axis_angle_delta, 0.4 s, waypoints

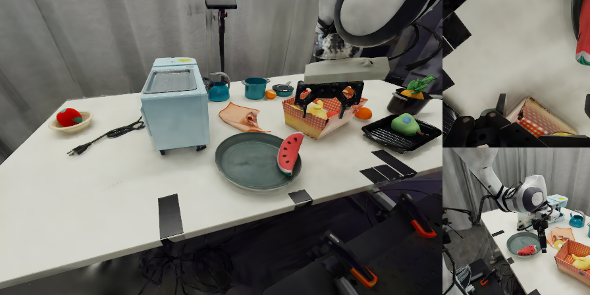R 437 -44 134, 0 -19 -98, 68 72 -14, 85. Camera 133 389 387, 73 -30 -62, -40 -92 -3

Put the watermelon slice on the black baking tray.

position: -0.4 12.3 -1.1; rotation: -0.42 -0.08 -0.90 13.3; gripper: 8.5
